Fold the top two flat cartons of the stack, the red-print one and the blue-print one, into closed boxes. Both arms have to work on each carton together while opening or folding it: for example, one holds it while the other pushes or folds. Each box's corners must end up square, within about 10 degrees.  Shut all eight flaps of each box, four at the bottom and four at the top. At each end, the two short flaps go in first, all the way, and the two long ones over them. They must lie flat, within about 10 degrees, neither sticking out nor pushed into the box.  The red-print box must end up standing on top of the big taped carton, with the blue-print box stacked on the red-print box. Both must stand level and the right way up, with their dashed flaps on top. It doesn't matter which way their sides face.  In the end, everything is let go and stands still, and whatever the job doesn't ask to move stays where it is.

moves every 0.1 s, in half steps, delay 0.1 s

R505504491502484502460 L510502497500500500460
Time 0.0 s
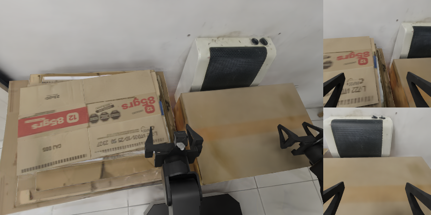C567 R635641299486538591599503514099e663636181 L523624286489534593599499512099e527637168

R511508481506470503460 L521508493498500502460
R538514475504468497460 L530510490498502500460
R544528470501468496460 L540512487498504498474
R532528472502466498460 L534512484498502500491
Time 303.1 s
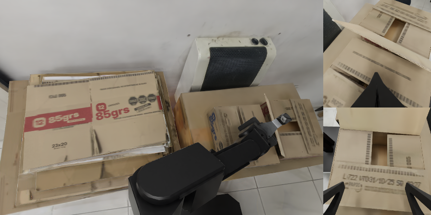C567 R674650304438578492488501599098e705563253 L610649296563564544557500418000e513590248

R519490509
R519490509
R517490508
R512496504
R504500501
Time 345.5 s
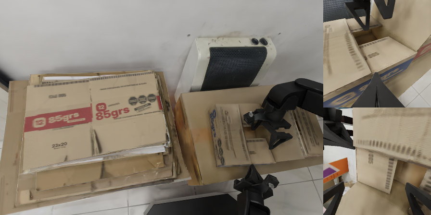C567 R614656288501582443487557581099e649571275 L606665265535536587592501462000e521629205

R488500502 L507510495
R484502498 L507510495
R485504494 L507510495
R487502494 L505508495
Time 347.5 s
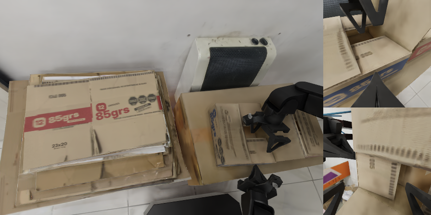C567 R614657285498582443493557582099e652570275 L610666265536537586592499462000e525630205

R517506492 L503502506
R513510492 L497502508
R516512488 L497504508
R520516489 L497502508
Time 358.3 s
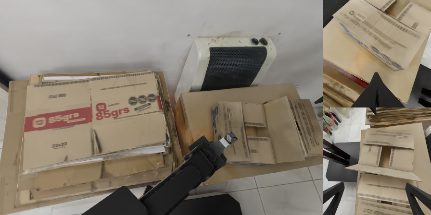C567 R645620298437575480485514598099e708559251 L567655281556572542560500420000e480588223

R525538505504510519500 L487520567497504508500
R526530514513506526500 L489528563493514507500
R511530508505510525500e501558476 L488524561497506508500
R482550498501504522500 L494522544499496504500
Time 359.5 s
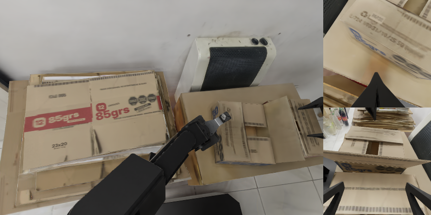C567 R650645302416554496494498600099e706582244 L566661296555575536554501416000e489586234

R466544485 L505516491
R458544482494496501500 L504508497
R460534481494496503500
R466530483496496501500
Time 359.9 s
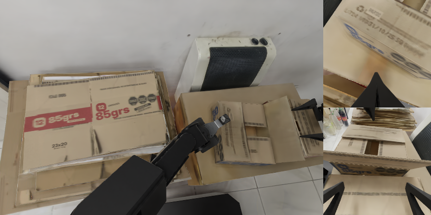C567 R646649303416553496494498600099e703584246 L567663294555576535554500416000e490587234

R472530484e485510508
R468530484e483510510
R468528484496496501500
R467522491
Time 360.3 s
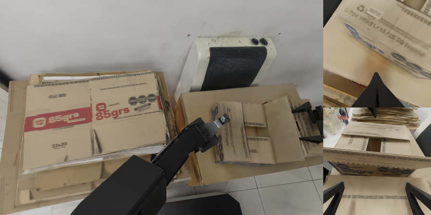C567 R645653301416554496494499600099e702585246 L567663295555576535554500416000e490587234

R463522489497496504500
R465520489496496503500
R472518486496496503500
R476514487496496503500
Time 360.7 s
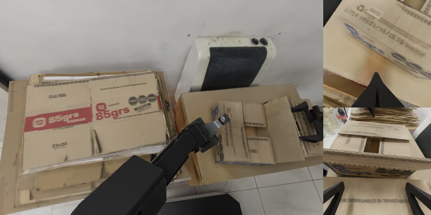C567 R643654302416554496494498600099e701586247 L567663295555576535554500416000e490587234

R478512487
R479512489
R477512489
R479510491
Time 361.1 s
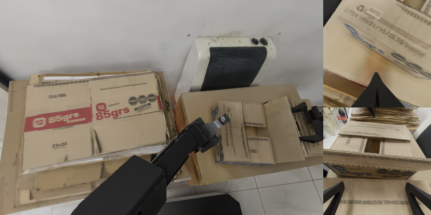C567 R642655302416553495494499600099e700586248 L567663295555576535554500416000e490587234

R489506492
R499506494
R501506494
R501504496
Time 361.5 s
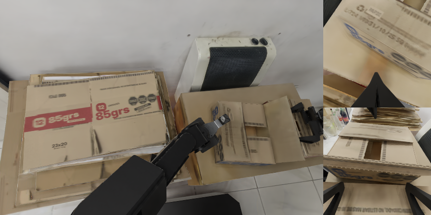C567 R640656301415553494493499600099e699587248 L567663295555576535554500416000e490587234

hold
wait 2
R494500501
R488500500
R482500500
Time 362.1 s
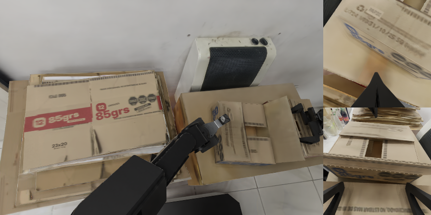C567 R640657301416554494493500600099e699587248 L567663295555576535554500416000e490587234

R476500499
R472496498
R470492500
R470490500
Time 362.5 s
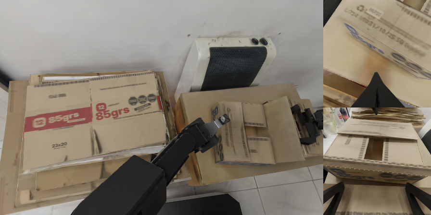C567 R638658300417555494493500600099e698589248 L567663295555576535554500416000e490587234

R468490500
R466490499
R468490498
R470490498
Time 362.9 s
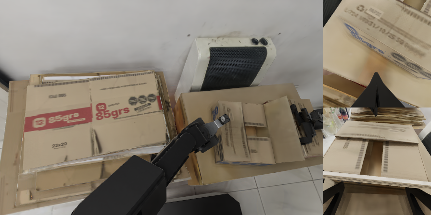C567 R635658300417555494493500600099e697590248 L567663295555576535554500416000e490587234

R472490498
R474490499
R472492498
R472492498
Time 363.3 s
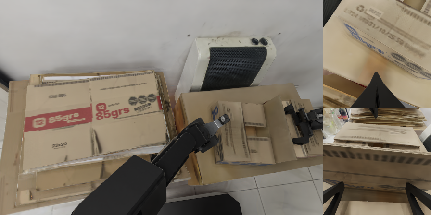C567 R632658300417555494493500600099e696591247 L567663295555576535554500416000e490587234

R474490499
R480490499
R486490500
R490490501
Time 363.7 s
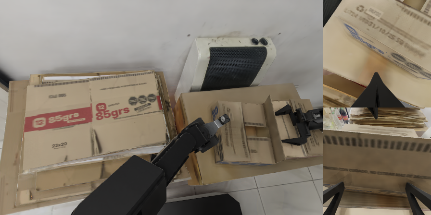C567 R630658300416555494493500600099e696592247 L567663295555576535554500416000e490587234

R488490500
R488490500
R492494501e499494504
R494496499e499492504
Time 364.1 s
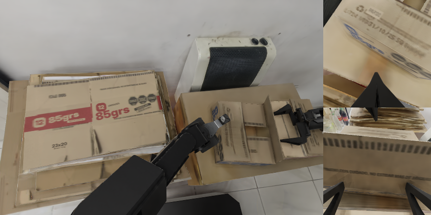C567 R629657300416553494493500600099e696592247 L567663295555576535554500416000e490587234

hold
R501494504
R503494506
R503494506
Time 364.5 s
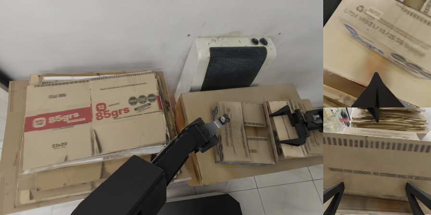C567 R628658299415553493492501600099e695592248 L567663295555576535554500416000e490587234

R505496507
R505496505
R504500501
hold
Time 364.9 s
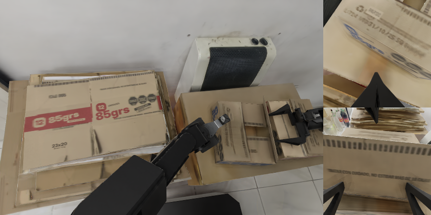C567 R627657299415553493492500600099e695592248 L567663295555576535554500416000e490587234

R504502499
R504502501
R497482490502510486500
R490464483501520474500
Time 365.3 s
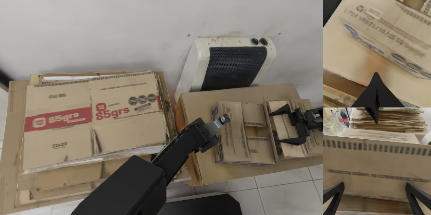C567 R627657300417556495494501600099e696592247 L567663295555576535554500416000e490587234

R479464473504512484500
R476494470502500488500
R464502479500498488500
R460504481500498488500
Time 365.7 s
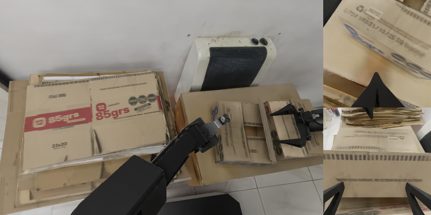C567 R625652298426567503503499600099e700594241 L567663295555576535554500416000e490587234

R461514477497496492500
R459520476497496494500
R459524478497496494500
R461522477497496496500
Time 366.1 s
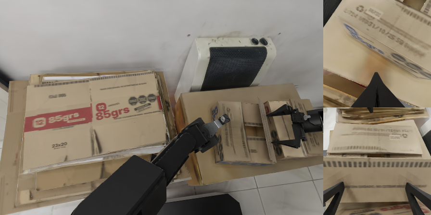C567 R621653297432573503503498600099e699595242 L567663295555576535554500416000e490587234

R468518480
R474518480
R478522483
R478526483
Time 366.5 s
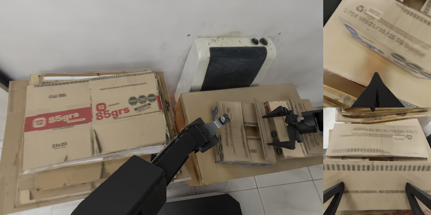C567 R618655296434575503502498600099e698596242 L567663295555576535554500416000e490587234

R480526485
R484524486
R489526488
R491526489
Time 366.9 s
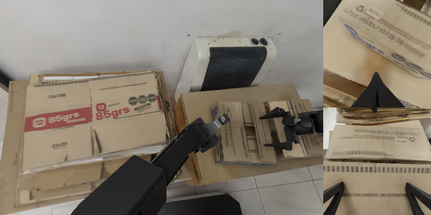C567 R617656295433574502501498600099e696597242 L567663295555576535554500416000e490587234

R489528488
R487524488
R488520486
R490518487
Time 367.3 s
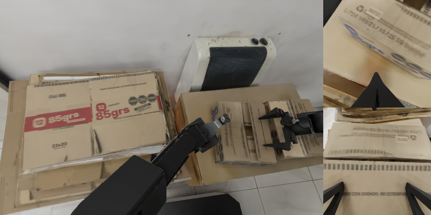C567 R617657295433574503502498600099e696598242 L567663295555576535554500416000e490587234

R490516487
R489516488
R489516488
R493514491
R497508494
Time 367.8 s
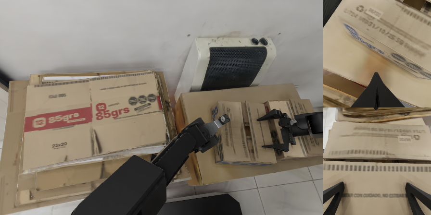C567 R615659294433574501501499600099e695599242 L567663295555576535554500416000e490587234

hold
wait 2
R500502500
R500504500
R498506500
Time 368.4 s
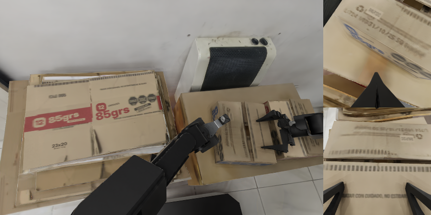C567 R615660294433574501501500600099e695599242 L567663295555576535554500416000e490587234

R498506500
R498506500
R498508498
R498506498
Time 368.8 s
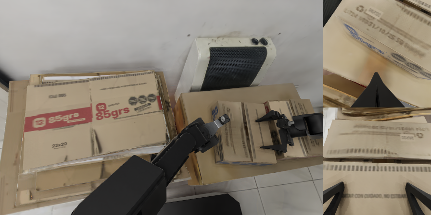C567 R615661294433574501501500600099e695599242 L567663295555576535554500416000e490587234

hold
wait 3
R500494500
R502490500
R502486500
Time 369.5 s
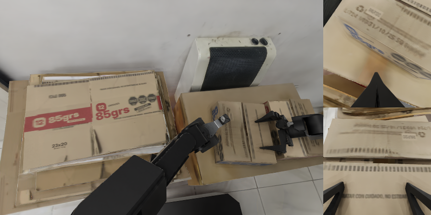C567 R615661294433575501501500600099e694600242 L567663295555576535554500416000e490587234

R504480503
R525464497501500494500
R545450494502500484500
R559460496505498475500
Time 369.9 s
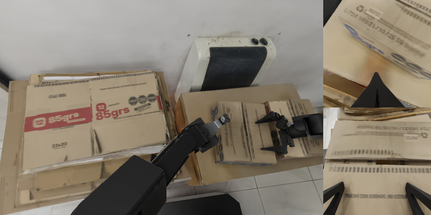C567 R616659292436577499501502600099e695599242 L567663295555576535554500416000e490587234

R563476498505500466500
R545482496503500466500
R536476499504498468500
R544478500505498466500
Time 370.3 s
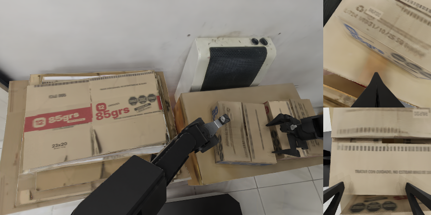C567 R625658289456590499502502600099e700595241 L567663295555576535554500416000e490587234

R546480502504498468500
R534478505505498480500
R521486507505500493500
R521494507504502497500
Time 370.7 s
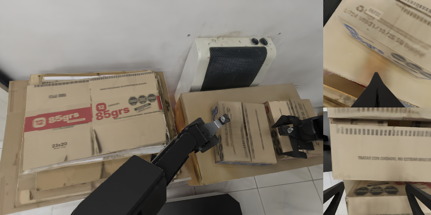C567 R630658288472596499501501600099e700593243 L567663295555576535554500416000e490587234

R523502507503502494500
R524500505
R524502505
R524504505
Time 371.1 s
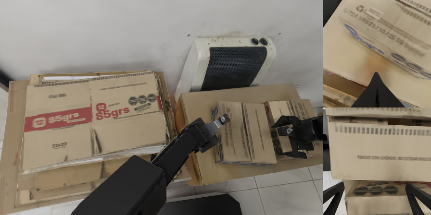C567 R630659288473596500500500600099e700593243 L567663295555576535554500416000e490587234

R526510503501502494500
R526512501499502494500
R522508501
R518502502
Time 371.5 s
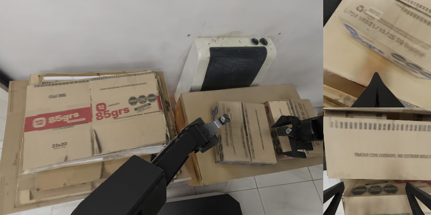C567 R631660288474597500501500600099e700593243 L567663295555576535554500416000e490587234

R516500502
R514498500
R514498502
R514498502
R514498502
R510498501
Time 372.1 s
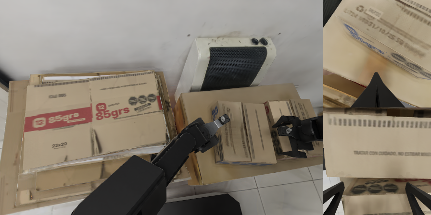C567 R632660288475597500501500600099e700592243 L567663295555576535554500416000e490587234

R504498501
hold
hold
R498506500
R496512501
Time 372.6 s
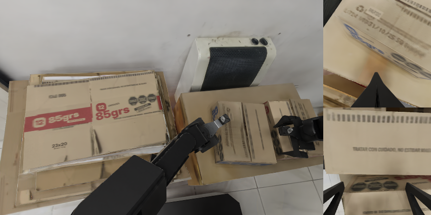C567 R633660288475597500502500600099e701592242 L567663295555576535554500416000e490587234

R496516499
R494520497
R493522495
R491524495
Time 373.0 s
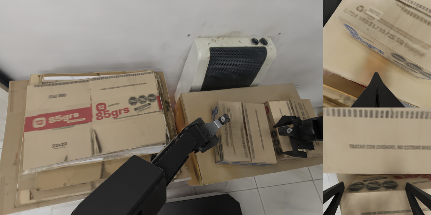C567 R635662289476597501502499600099e701592242 L567663295555576535554500416000e490587234

R482518496
R476516495
R473514494
R471514494
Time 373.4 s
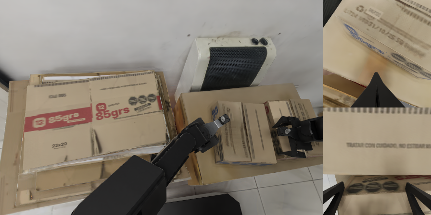C567 R635664289476597501502500600099e700593242 L567663295555576535554500416000e490587234

R466510497500496502500
R464508499
R460504501500494502500
R459502503500494502500
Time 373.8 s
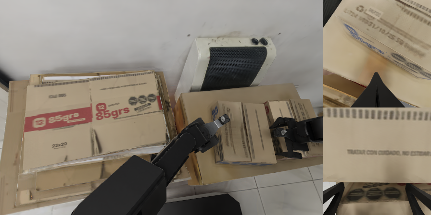C567 R632665289476597500501500600099e699594243 L567663295555576535554500416000e490587234

R461502505500494502500
R455498508501492504500
R457496506501494504500
R457496504501494504500
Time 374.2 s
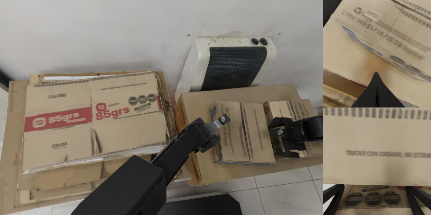C567 R630666289477597499499500600099e697595244 L567663295555576535554500416000e490587234

R459496507502494502500
R461496507502494502500
R463494505501496504500
R469494504
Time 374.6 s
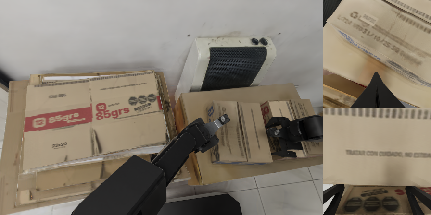C567 R628667289477597499498500600099e695595245 L567663295555576535554500416000e490587234

R475494505
R475494505
R475494505
R477494503
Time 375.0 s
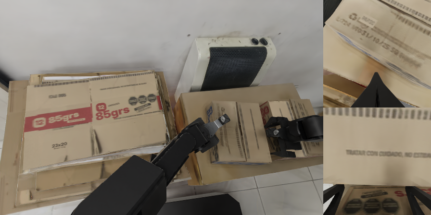C567 R627666289477597499497500600099e694596246 L567663295555576535554500416000e490587234

R486496502
R496498501
hold
hold
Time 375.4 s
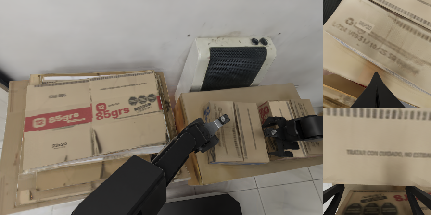C567 R624666289476597499496500600099e693596246 L567663295555576535554500416000e490587234

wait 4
R508498503
R516498504
R517498512499500510500 L500502502500502500500
R518500519500502518500 L499506504500504500500
R525506526500508518500 L497508508
R527504526497508520500 L499510510502504502500
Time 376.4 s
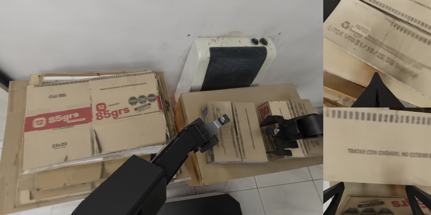C567 R622666291465594498494500600099e693596247 L567664294556576534553499415000e490587234

R531506524497508520500 L501508510502506502500
R535508527500510518500 L498506512502506502500
R532506529500508518500 L498506514
R533506525498508518500 L496502516502504502500
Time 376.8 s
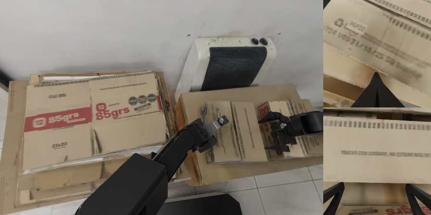C567 R622666294449586498495499600099e693596246 L567667294557576532550499413000e492588235

R526506520497508508500 L504498515
R514502514500506500500 L512494516
R505500507 L512488516
R501498504 L510488513
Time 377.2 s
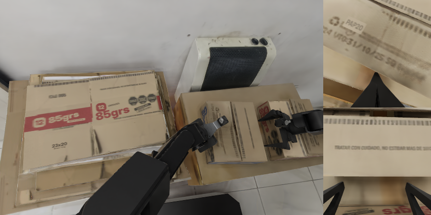C567 R623666297444583498497500600099e693595247 L568668295557576530549498413000e493589236

R497498504 L509488511
R494498503 L513488512
R490498503 L515488510
R490498503 L517488510
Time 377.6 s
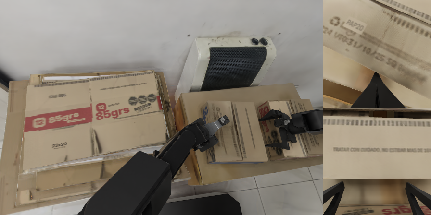C567 R623667297445583499497500600099e693595247 L569668295556577531549499413000e494589237

R490496501 L519486509
R492496501 L515488508
R492496501 L515486508
R492496501 L513488508
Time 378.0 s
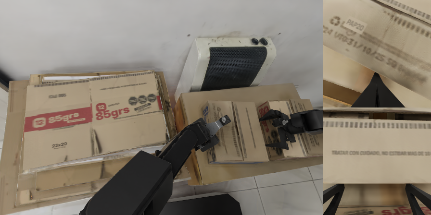C567 R623667297446584499498500600099e693596247 L570668295556577531550499413000e495589237

R494496501 L515486508
R494496501 L515486508
R494496501 L515486508
R492498499 L513488508
R492498499 L509490505
R492498497 L508492501
R495500495 L508494499
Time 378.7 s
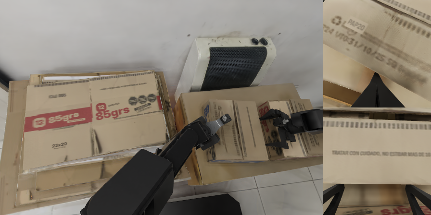C567 R623667298446584499498500600099e693596247 L570667297555577532550500413000e495589238

R495500495 L508496499
R495500495 L508496497
R494500497 L508496499
R494498497 L508496497
R494498497 L508496499
R494498497 L508498497
R494500497 L508498497
R494498497 L508498497
R494500497 L506498497
R494500497 L506498497
R494498497 L508496497
R494496497 L508496497
R492496499 L508494497
R492494499 L510494497
R494486499 L511486495
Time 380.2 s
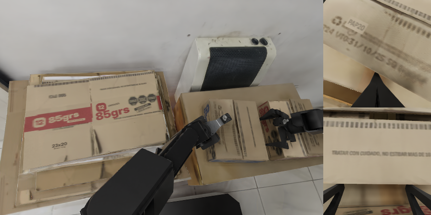C567 R623667298445584499499500600099e693596247 L570667297555577532550501413000e495588238

R494480499 L513480496
R502464500 L519464494
R510452501 L527452494
R513462506 L529458494501504492500
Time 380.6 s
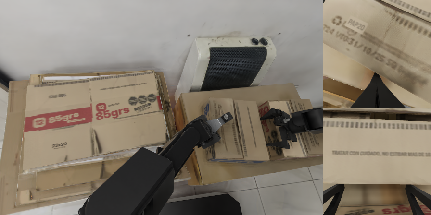C567 R622664297446584498499501600099e693595247 L569665297552579532550502413000e495587238

R507478507 L525474493501504492500
R499484506 L515488490499502494500
R497484506 L513492490
R497486508 L513492490
